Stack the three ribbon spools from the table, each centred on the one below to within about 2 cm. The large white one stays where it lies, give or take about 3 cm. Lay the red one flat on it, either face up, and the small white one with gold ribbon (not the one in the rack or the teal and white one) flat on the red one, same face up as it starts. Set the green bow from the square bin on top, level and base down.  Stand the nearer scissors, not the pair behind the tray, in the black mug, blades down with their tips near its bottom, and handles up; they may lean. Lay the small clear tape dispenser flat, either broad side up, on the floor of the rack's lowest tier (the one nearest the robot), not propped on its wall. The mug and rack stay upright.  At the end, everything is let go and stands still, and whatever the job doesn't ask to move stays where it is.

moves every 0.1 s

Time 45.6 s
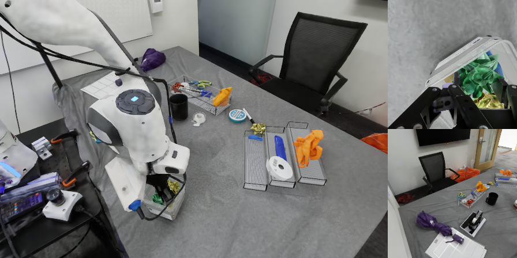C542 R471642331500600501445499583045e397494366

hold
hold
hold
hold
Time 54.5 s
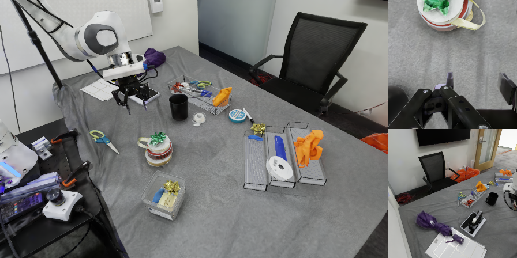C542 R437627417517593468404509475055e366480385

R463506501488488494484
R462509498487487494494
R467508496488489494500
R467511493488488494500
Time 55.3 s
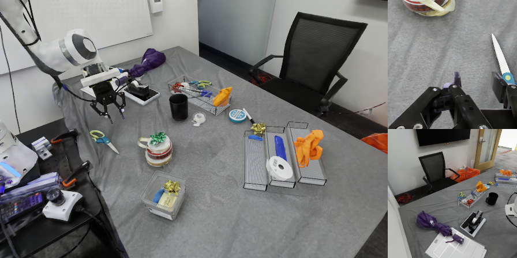C542 R415636415532583455415505448044e362481392

R478517482488488493500
R482515481490489493500
R488512482491490493500
R493509484493491493500
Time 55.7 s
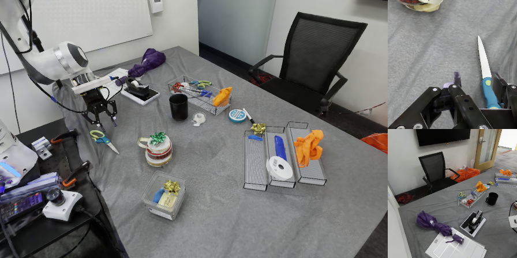C542 R407642409540578451422501438044e362483398

R496507487494493494500
R498504489495494494500
R500502492496495494500
R501501494497496494500
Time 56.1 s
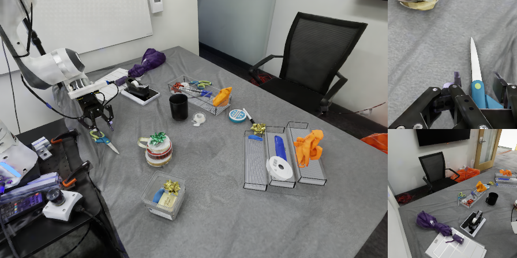C542 R405644406543575450425499433044e362485400

R502501494497496494500
R502501494497496494500
R502501493497496494500
R502500494498496494500
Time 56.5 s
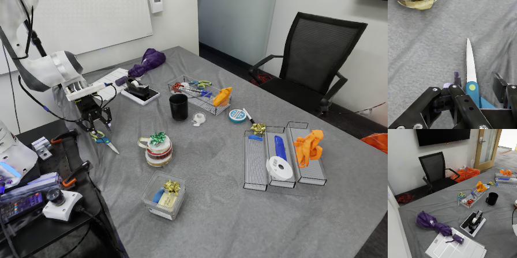C542 R403646404545573449427497431044e361485402

R504499497499497494500
R505498499500498495500
R506497500500498495500
R507497501500499495500
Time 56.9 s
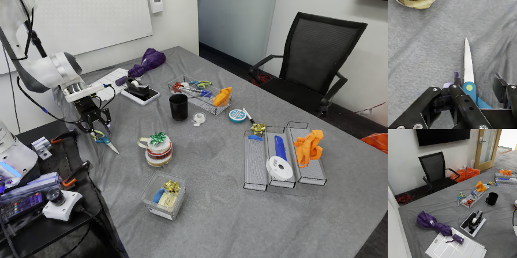C542 R403646403546573449428497430044e361486403

R507497501500499495500
R505497501500499495500
R504498501500499497500
R502499500
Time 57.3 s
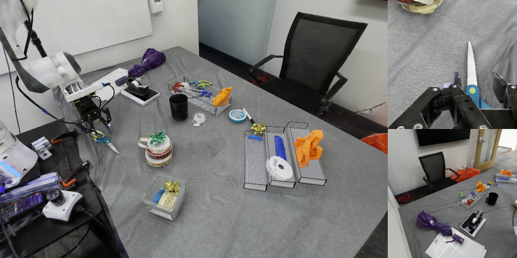C542 R404645403550571450429500429044e361486403

hold
hold
hold
R501505499
R501510500
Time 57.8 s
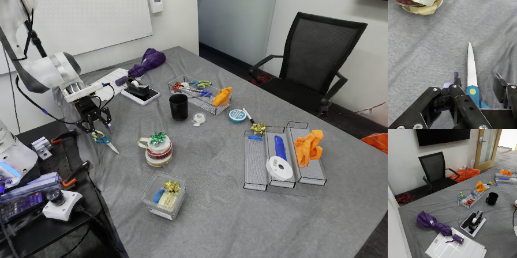C542 R404645403550570450429500429044e361486404

R500514500
R500517502
R500518503
R499517504
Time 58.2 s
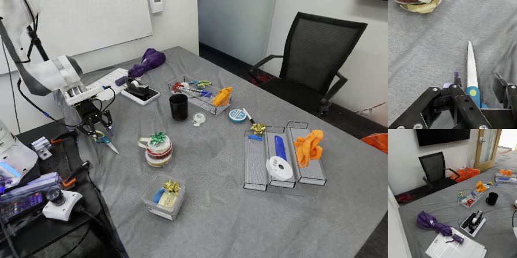C542 R405648402551570449429500429044e362489407

R499516504
R498515504
R498515504
R498512504
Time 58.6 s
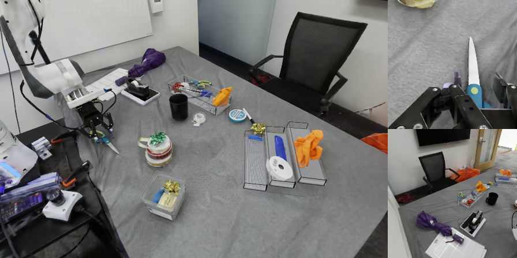C542 R405651402551569449429500429044e363491410

R498510504
R498507504
R498505504
R498504504
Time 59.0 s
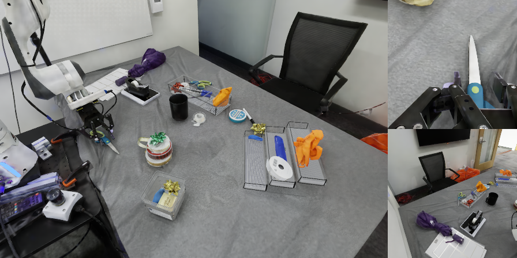C542 R405653402551569449429500429044e364492411

R498504504
R499503503
R499502502
hold
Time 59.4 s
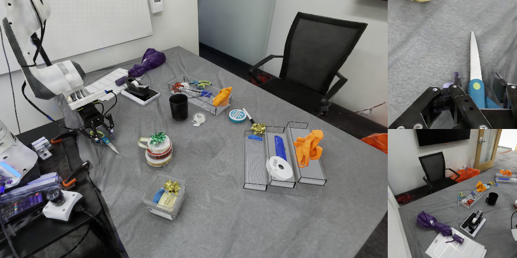C542 R404653403550571450429500429044e364492411

hold
hold
R500500500500500500460
R500500500500500500460
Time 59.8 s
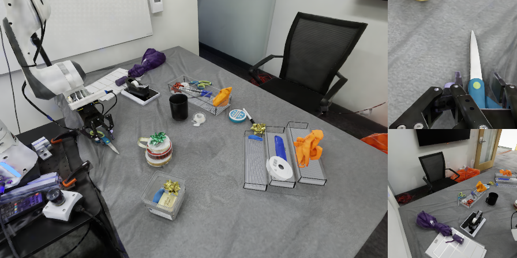C542 R404654403550571450429500429036e364493411

R500500500500500500460
R500500500500500500469
R500500500500500500479
R500500500500500500480
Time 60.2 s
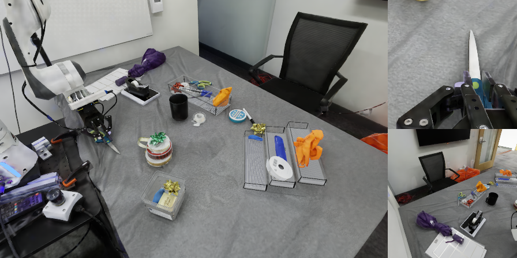C542 R404654403550571450429500429020e364492411

R500500500500500500480
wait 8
R500496500
R500492500
R506482504502502501490
R511472508504503502490
R523460517509506505490
R531452523514509508490
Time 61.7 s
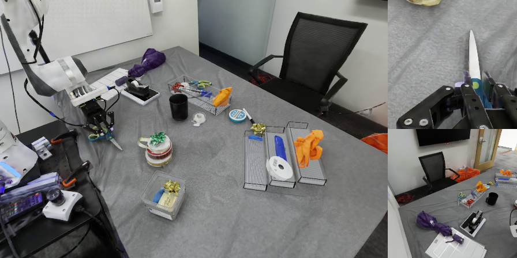C542 R407651406549572451428502431020e364490408

R539447528518512510490
R544445530519513511490
R545446531520513511490
R544449532520512510490
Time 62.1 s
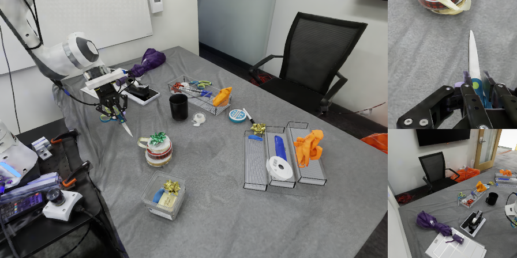C542 R422636417534586462418508443020e364481392

R544452533520511510490
R544455534520511510490
R540461531518510510490
R536466529516508509490
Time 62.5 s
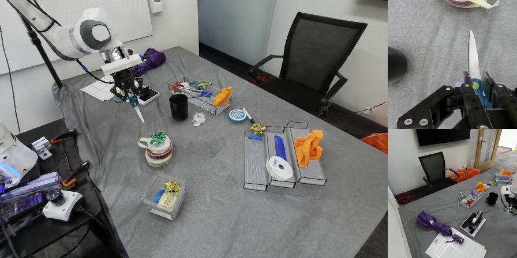C542 R436624427522594476411510456020e364479385

R531471527514507508490
R529473527514507508490
R529475527514507508490
R529476527513506508490
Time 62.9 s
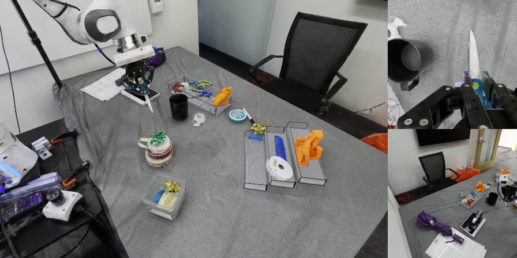C542 R446616435516598489407511466020e365479384

R531479527512506508490
R531481528512506509490
R531482529512506509490
R533485530513506510490
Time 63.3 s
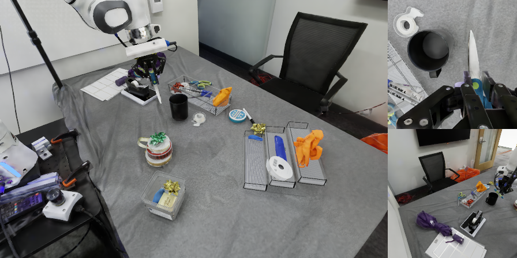C542 R456609443510599501404510476020e369480385

R535486531513506510490
R534489531513506509490
R524493524510503508490
R520498522509502507490
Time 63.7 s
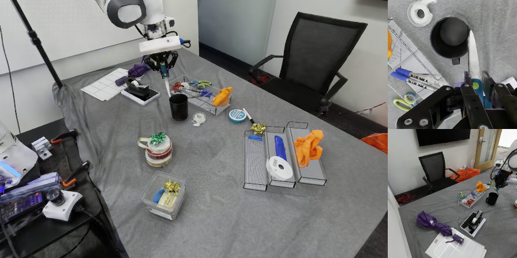C542 R467606449505599511402507484020e375484387

R517501521509502507490
R516502520509502507490
R515501518509502507490
R512501516508501506490
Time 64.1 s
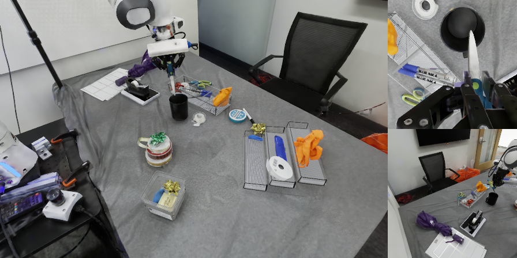C542 R472606452503598517401505489020e379487389

R509499515507500505490
R506500514507499505490
R504500513506499505490
R503501512506499505490
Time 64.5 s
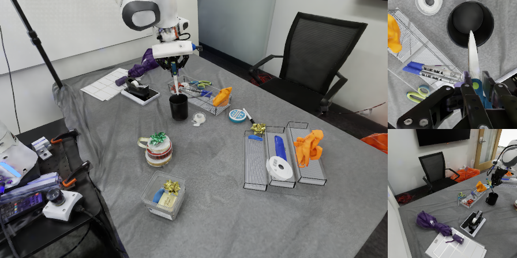C542 R475607454502598520400503491020e382489390

R503502511506499505490
R502501511506499505490
R500500509506499504490
R498498509505498504490
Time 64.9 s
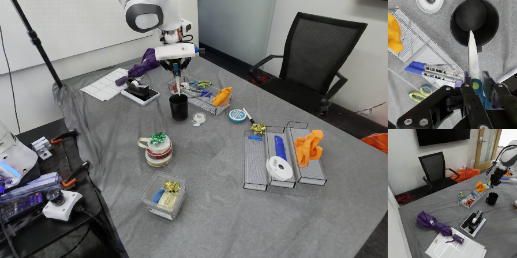C542 R477609455501597522400502493020e384490391

R497497508504498503490
R496496508504497503490
R495496508504497503490
R495496507504498503490
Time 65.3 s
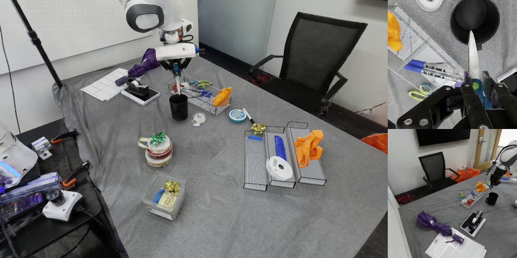C542 R477609456500597524400502492020e384490390

R497497505503498503490
R498498503502499502490
hold
hold
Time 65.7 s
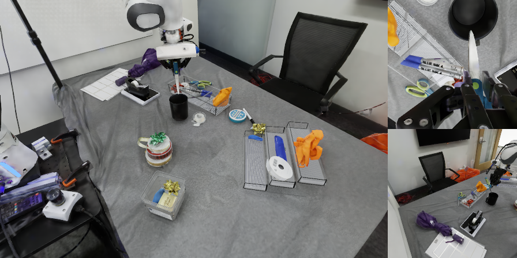C542 R476608457497597526400500491020e385490390

hold
hold
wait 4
R501506496
R501512494
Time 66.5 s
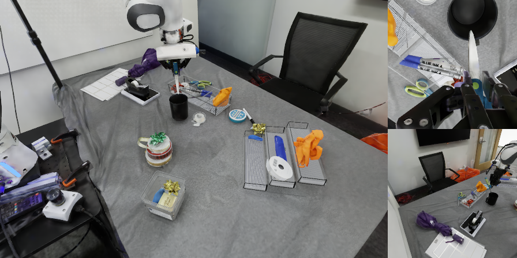C542 R476608457497597526400499491020e385491390

R502521489
R502527486
R503532484
R502533483
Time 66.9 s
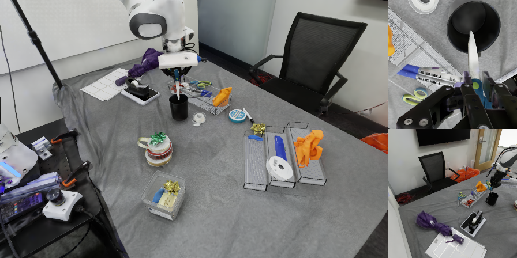C542 R477616454496597526400498491020e388493390

R501524488
R500521490
R500517491
R500516491
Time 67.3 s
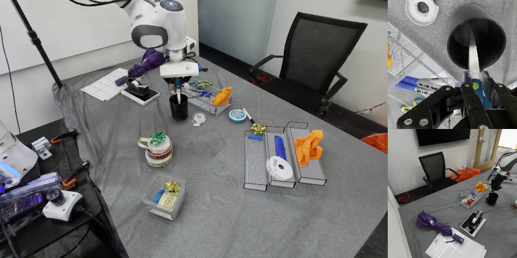C542 R477622451496597526400498491020e391495391

R500512492
R499511493
R499510494
R498510494
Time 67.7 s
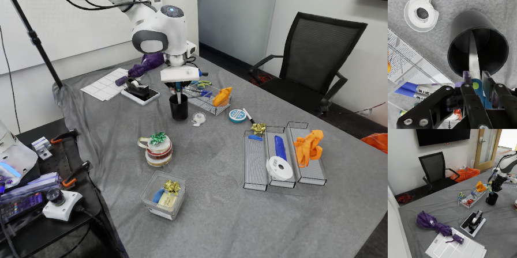C542 R477626449496597526400498491020e392496391

R498510493
R498508494
R498508493
R498507493
